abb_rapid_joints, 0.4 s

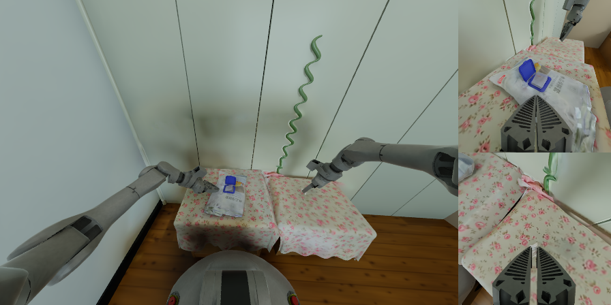R joints 35 -63 -111 -67 59 -39 38, 578 -452 33, 24 17 -96, 54 -84 -1, 12. L joints 24 42 33 -84 -14 24 -56, 577 91 40, 27 -70 -66, -93 -36 0, 0. Base. Camera 41 25 655, 84 -1 -54, 0 -100 1
T_ROB_R: MoveAbsJ [35.3,-63.4,-110.6,-66.5,59.2,-39.3,37.9], vmax, fine, tool0;
T_ROB_R: g_MoveTo 12.3;
T_ROB_L: MoveAbsJ [24.1,41.9,33.0,-83.6,-14.4,23.8,-56.2], vmax, fine, tool0;
T_ROB_L: g_MoveTo 0.0;
Set_base [0.0,0.0,0.0];

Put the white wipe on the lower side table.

T_ROB_R: MoveAbsJ [31.3,-60.3,-110.9,-54.5,57.9,-32.4,43.0], vmax, fine, tool0;
T_ROB_R: g_MoveTo 9.5;
